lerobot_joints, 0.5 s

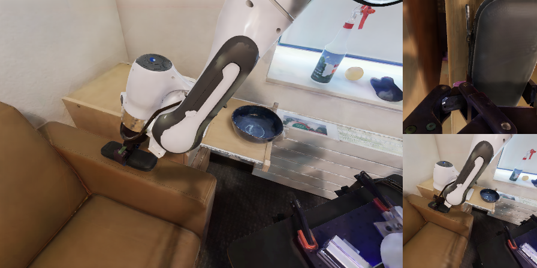R joints 16 60 24 -98 -43 169 15, 517 488 -8, 13 33 -93, -77 63 12, 55. Camera 83 430 492, 65 -28 -71, -34 -94 5
{"j1.pos": 15.7, "j2.pos": 59.6, "j3.pos": 24.0, "j4.pos": -97.9, "j5.pos": -42.9, "j6.pos": 169.0, "j7.pos": 15.3, "grip.pos": 64}

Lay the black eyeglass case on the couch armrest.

{"j1.pos": 16.6, "j2.pos": 61.6, "j3.pos": 23.1, "j4.pos": -96.3, "j5.pos": -43.2, "j6.pos": 169.8, "j7.pos": 15.5, "grip.pos": 17}
